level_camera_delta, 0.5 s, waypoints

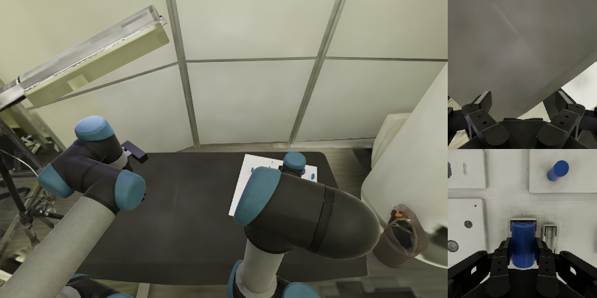R 239 918 542, 0 100 0, 96 0 -26, 30. L -317 650 429, 2 100 2, 78 0 -62, 85. Camera 970, -2 72 69, 100 2 0

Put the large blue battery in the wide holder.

R500504500500500500470 L500500500
